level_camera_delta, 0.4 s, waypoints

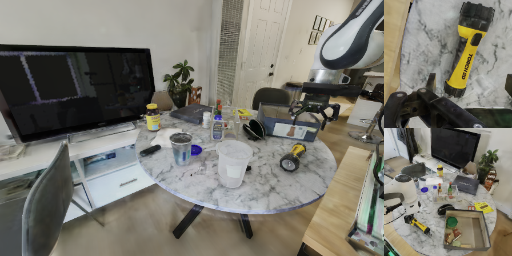R 462 263 551, -1 100 -7, -85 3 53, 88. Camera 430, 0 43 90, 100 0 0

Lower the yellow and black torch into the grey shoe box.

R489610497507525498500
